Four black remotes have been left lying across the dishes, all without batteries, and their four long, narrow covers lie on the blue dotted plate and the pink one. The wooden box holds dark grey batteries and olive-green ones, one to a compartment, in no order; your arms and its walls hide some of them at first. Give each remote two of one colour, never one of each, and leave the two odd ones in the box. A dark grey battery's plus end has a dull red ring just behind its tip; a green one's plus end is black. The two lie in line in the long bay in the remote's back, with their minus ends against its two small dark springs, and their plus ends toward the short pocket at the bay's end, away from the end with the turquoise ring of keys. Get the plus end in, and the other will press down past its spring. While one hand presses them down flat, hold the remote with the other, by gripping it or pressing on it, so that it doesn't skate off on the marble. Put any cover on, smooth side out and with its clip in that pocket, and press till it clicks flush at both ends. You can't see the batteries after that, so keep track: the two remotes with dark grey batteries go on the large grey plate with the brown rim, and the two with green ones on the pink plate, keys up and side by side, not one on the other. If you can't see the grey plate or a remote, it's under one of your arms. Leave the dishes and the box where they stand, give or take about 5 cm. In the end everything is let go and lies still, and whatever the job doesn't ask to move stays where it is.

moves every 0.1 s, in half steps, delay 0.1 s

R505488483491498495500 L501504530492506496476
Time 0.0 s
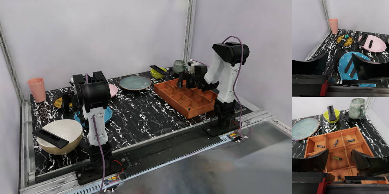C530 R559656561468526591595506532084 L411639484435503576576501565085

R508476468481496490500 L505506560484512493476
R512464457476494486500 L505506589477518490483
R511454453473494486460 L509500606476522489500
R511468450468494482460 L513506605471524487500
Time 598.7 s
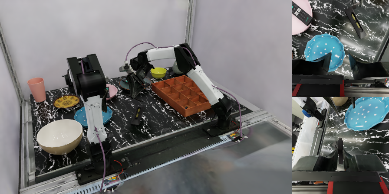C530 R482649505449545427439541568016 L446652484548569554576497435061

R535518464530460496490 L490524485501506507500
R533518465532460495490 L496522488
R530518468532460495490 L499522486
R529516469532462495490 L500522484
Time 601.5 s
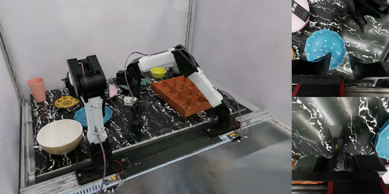C530 R486668496492594466401496513016 L444655482547571553575500433061

R525494490495502494490
R524494491495502494490
R521496491495502494490
R515494493496502495490
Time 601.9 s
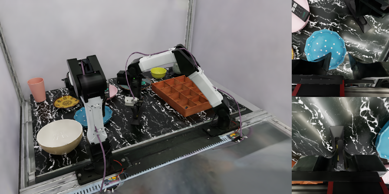C530 R487668496492594466401497513016 L444655482547571553575500433061

R513494494
R509494495
R505494496
R499494498
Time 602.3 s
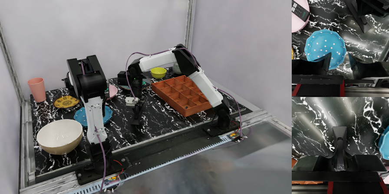C530 R489668495495593465401500513016 L444655482547571553575500433061

R497494500
R494494499
R496494501
R496496501
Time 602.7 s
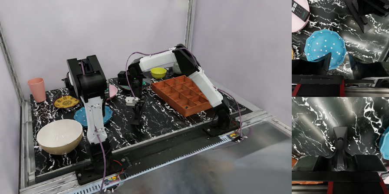C530 R489668495495593464401500513016 L444655482547571553575500433061

R496498501
R496498501
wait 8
R495500504
R495502507
R497504505
R498508501
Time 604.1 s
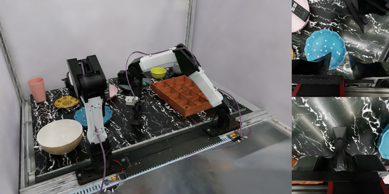C530 R488667495494593464401499514016 L444655482547571553575500433061

R501512502
R501514502
R501514502
R501514502
R501514502
R501514502
R501514502
R503514500
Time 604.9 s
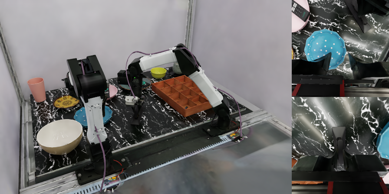C530 R488667495493593465401498514016 L444655482547571553575500433061

R506514501
R507512499
R507510499
R503508500
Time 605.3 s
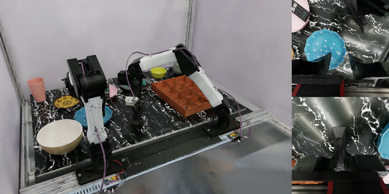C530 R488668495493593464401498514016 L444655482547571553575500433061

R503506500
R501504502
R501506502
R501504502
R502504499
R502504499
R502504499
R502504499
R502504499
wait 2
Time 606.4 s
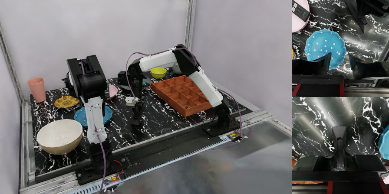C530 R488668495494593464401498513017 L444655482547571553575500433061

hold
R502502499499500498490
R503502497497500497490
R503502497
R504502499
R504502499
R503502497
R503502497
R503502497
R503502497
R503502497
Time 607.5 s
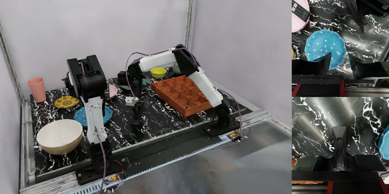C530 R488668495494593464401499513017 L444655482547571553575500433061

R503502497
R503502497
R503502497
R503502497
hold
R506500498
R506500498
R506500498
R506500498
R506500498
R506500498
R506500498
R506500498
R506500498
R506500498
R506500498
R506500498
R506500498
R506500498
R506500498
R504498499
R504496499
R504496499
R504496499
R504496499
R504496499
R504496499
R504496499
R504496499
R504496499
R504496499
R504496499
R506498501
R504498502
hold
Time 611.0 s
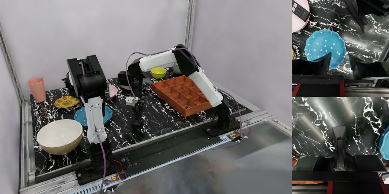C530 R490668495496593463401501513017 L444655482547571553575500433061

R495498504
R485498504505500506490
R479496506505500509490
R479498509505500509490
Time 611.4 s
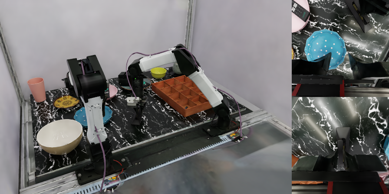C530 R492668494498592462401504514017 L444655482547571553575500433061

R482490509505500509490
R484484508504498512490
R484488505504498512490
R484490505506498511490
R484490505506496511490
R485490507505498509490
R485490507505498509490
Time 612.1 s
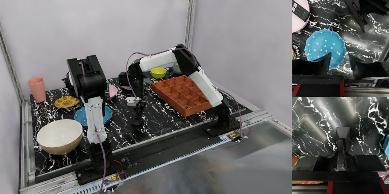C530 R492668494498593462401503514017 L444655482547571553575500433061

R485490507505498509490
R485490507505498509490
R485490507505498509490
R488492507503498507490
R489492506503498507490
R495492504
R497492503
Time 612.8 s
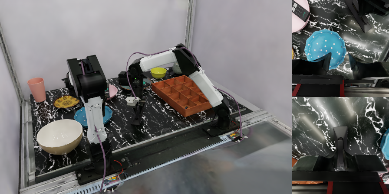C530 R490668495495593464401500514017 L444655482547571553575500433061

R498492501
R500494500
R500494500
R500494500
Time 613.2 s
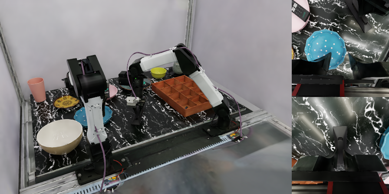C530 R490668495494593464401499513017 L444655482547571553575500433061

R502494499
R502496499
hold
hold
hold
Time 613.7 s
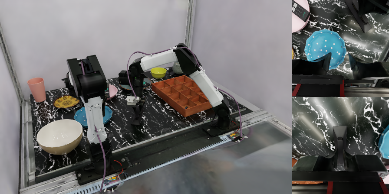C530 R490667495494593464401499513017 L444655482547571553575500433061

hold
R502506499499500496490
R503512497
R503512497
R499512498
R499512498
R499512498
R499512498
R500512500
R499512498
R499512498
R499512498
R499510498
R499510498
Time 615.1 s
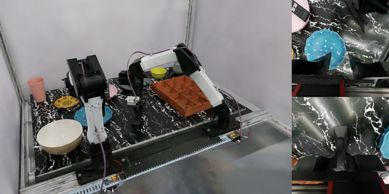C530 R490668495494593464401499513017 L444655482547571553575500433061

R502508499
R502506499
R502504499
R502504499
hold
R502504499
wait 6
R502502499499500498522
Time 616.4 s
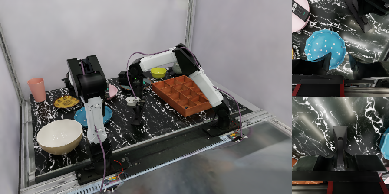C530 R490668495495593464401499513017 L444655482547571553575500433061

R502504499499500498522
R502502499499500498519
R490504500
R488504502
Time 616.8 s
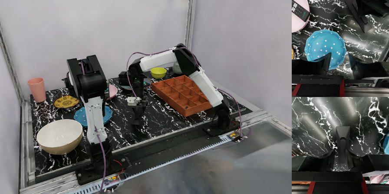C530 R492668495498593463401502513037 L444655482547571553575500433061

R488504502
R490504500
R486486501502500509500
R483468504503500513500
R481454505504500517500
R487440503504500517500
R496440501503500513500
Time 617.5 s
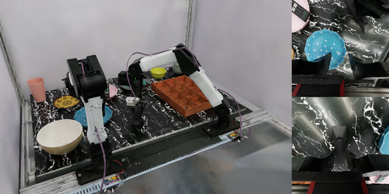C530 R489668495493593465401498513037 L444655482547571553575500433061

R499442498502500512500
R502442499502500509500
R502442499502500509500
R501444489508500507470
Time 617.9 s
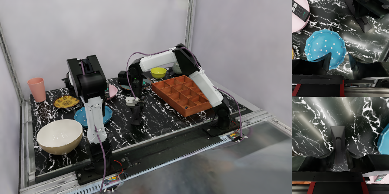C530 R488668495493593465401497513033 L444655482547571553575500433061

R502448477515500503470
R503454469523500500479
R506464469527504496491
R510470487523506497491
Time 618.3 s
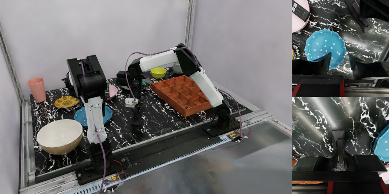C530 R487666489495596472400497508016 L444655482547571553575500433061

R513474497522510495491
R515474503520510496490
R516476500522510495490
R515476496517506496490
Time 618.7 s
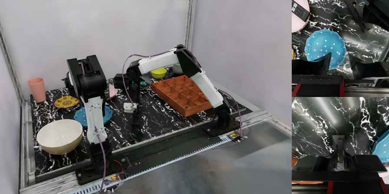C530 R487666487497598480400499510016 L444655482547571553575500433061

R514482501512506498490
R515488509508506501490
R514492514507508499490
R516492513506506501490
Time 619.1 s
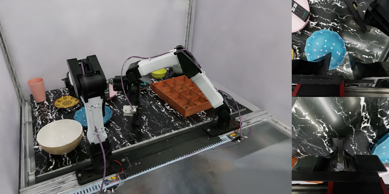C530 R487668486498598482400500510016 L444655482547571553575500433061

R510484512506506501490
R512484511506506501490
R514482511504506499490
R513482510503504500490
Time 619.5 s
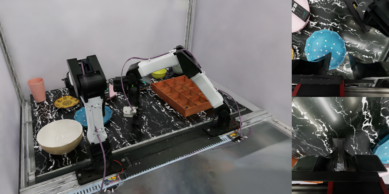C530 R487668486497598483401499510016 L444655482547571553575500433061

R513482510
R513482510
R510482510
R505484506
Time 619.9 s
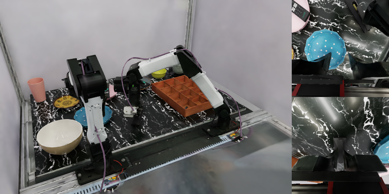C530 R488667487497599483401499511016 L444655482547571553575500433061

R505490503
R504498502
R506504501
R506504501
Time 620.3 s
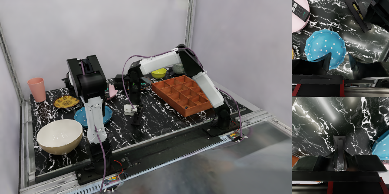C530 R488665487496599484401498511016 L444655482547571553575500433061

R504504502
R504504502
R503504500
hold
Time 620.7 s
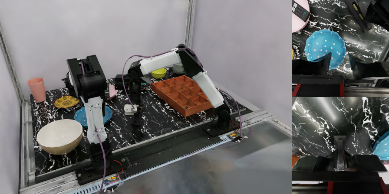C530 R488665487497599484401498512016 L444655482547571553575500433061

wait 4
R499498498501500502490
R499492498
R499492508493500503490
R498490520485500504490
R500488528477500506490
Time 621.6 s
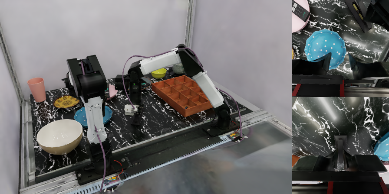C530 R489666488497598483401499513016 L444655482547571553575500433061

R498488530471498506490
R491488515477496506490
R487488506476492509490
R484496500477492506490
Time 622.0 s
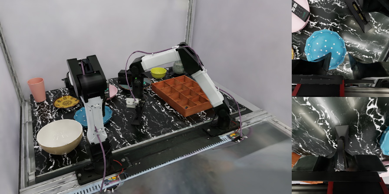C530 R491664495495596473401500516016 L444655482547571553575500433061

R487500500475492505490
R486502501481494505490
R487512497485494504490
R488518489490494503490
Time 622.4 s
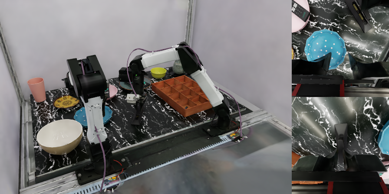C530 R491663497494594468401499515016 L444655482547571553575500433061

R487524487491494502490
R488528489491494502490
R488528489493496501490
R488528489493496501490
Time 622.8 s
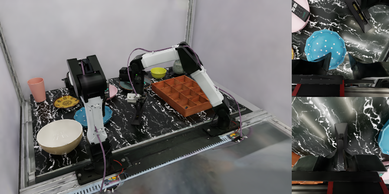C530 R491664496494594467401499514016 L444655482547571553575500433061

R488526489494496502490
R487524490494496502490
R487524490494496502490
R487520490494496502490
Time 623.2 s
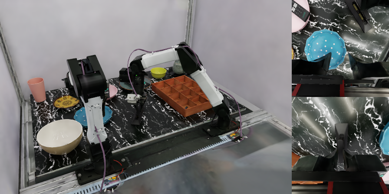C530 R491665496495594466401500514016 L444655482547571553575500433061

R488518492494496502490
R489510493
R491502495
R493496498
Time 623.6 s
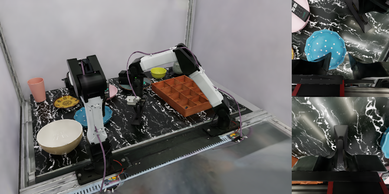C530 R490668495495593464401500513016 L444655482547571553575500433061

R496494498
R497494500
R497494500
R497496500
R497496500
R497496500
R497496500
R497496500
R498496501
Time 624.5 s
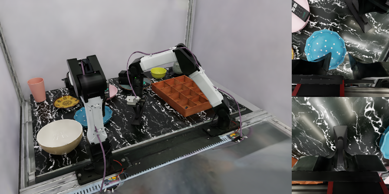C530 R490667495495593463401499513016 L444655482547571553575500433061

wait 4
R502504499
R503510497500500497490
R503512497
R503514497
R503514497
R504514499
R503514500
R504514499
R504514499
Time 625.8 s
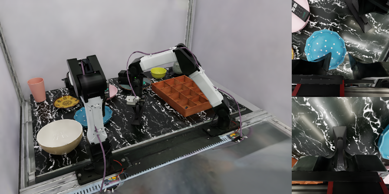C530 R489667495494593464401498512016 L444655482547571553575500433061

R504514499
R507512499
R507510499
R510508500
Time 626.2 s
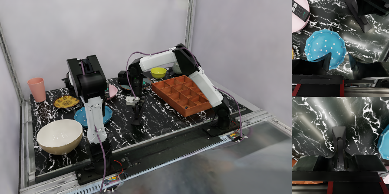C530 R489668495494593464401498512016 L444655482547571553575500433061

R510508500
R510508500498500494490
R510506500498500494490
R510506500498500494490
R510506500498500494490
R510506500
R510506500
R510506500
R508494501500502497490
R507484502500502500490
R508488501
R510492502500502497490
R508492501
R508492501
R508492501
R508492501
R508492501
R507492499
R507492499
R507492499
R508492501
R508492501
R508492501
R507492499
R507492499
R506480501501500502490
R501466502502500506490
R503466500
R503468500
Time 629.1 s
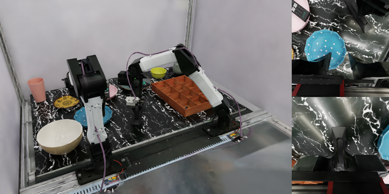C530 R489668495494593464401498512016 L444655482547571553575500433061

R501468502
R495468504503502507490
R493472501502500506490
R494478499501500504490
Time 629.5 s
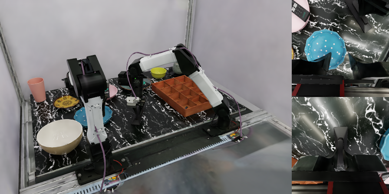C530 R490668494496593463401501512016 L444655482547571553575500433061

R493482501
R487484503502502506490
R485488504502502509490
R485492504502502509490
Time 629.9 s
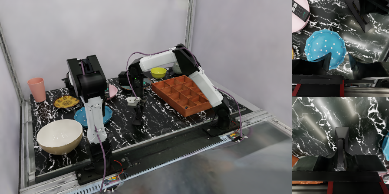C530 R491668494498593463401502512016 L444655482547571553575500433061

R484496505502502509490
R483496504502502509490
R483494504502502509490
R483494504502502509490
R483494504502502509490
R483494504502502509490
R483494504502502509490
R485494504502500509490
R487494503502500509490
R487494503502500506490
R488494502502500506490
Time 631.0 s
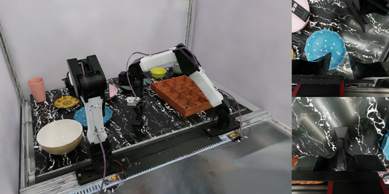C530 R491668494497593463401501513016 L444655482547571553575500433061

R490494503
R491494505
R493494503
R493494501
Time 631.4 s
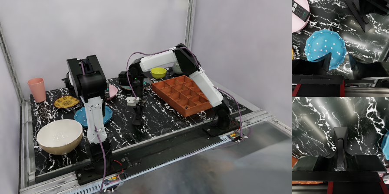C530 R491668494496593463401501513016 L444655482547571553575500433061

R494494502
R494494502
R497494503
R498496501
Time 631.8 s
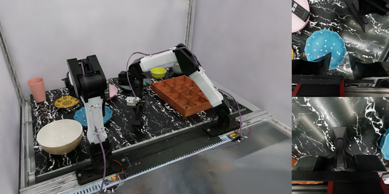C530 R490668495495593464401500513016 L444655482547571553575500433061

R500496500
R500496500
R500496500
R500496500
R498496501
R498496501
R498496501
R498496501
R498496501
R498496501500498500514
R498496501500498500512
R498496501500498500510
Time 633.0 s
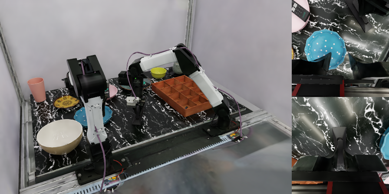C530 R489667495494593464401499513028 L444655482547571553575500433061

R502500499
R506502498
R506502498
R506502498
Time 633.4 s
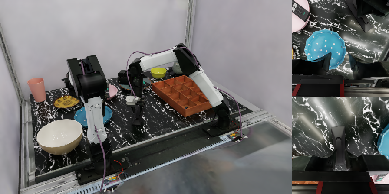C530 R489667495494593464401498512028 L444655482547571553575500433061

R506502498
R506502498
R504502499
R503502500
hold
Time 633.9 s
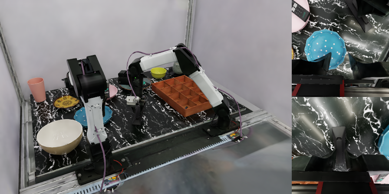C530 R490667495495593464401499512028 L444655482547571553575500433061

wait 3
R496486501501500504500
R493468501503500510500
R493468501503500510500
R494470502502500509500
R497476493509500505500
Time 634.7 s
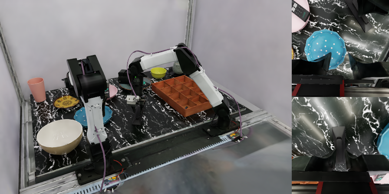C530 R489665495493593464401497512028 L444655482547571553575500433061

R498486481516500500500
R500488472523500497500
R500490462526500497500
R501492473522502498500
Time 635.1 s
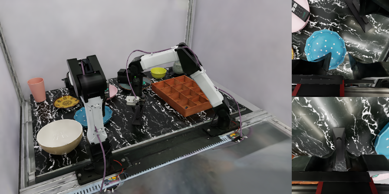C530 R489664491495596471400498509028 L444655482547571553575500433061

R506496482519504498500
R505498491519506498500
R506500488519506498500
R503500485514506499500
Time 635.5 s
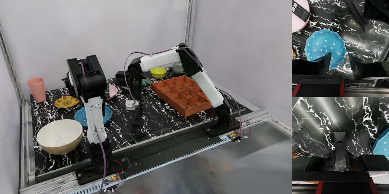C530 R489663489498598480400500509028 L444655482547571553575500433061

R503504487510504500500
R503510497507506502500
R503516500505506503500
R504514499504504502500
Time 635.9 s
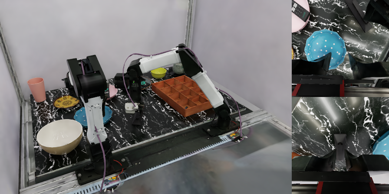C530 R490665488499599483400501509028 L444655482547571553575500433061

R499506498503504503500
R496500498502504506500
R497500497501504504500
R497500497501504504500
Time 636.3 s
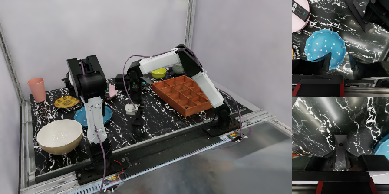C530 R489666488499599483400501509028 L444655482547571553575500433061

hold
hold
R500496497
R497496497
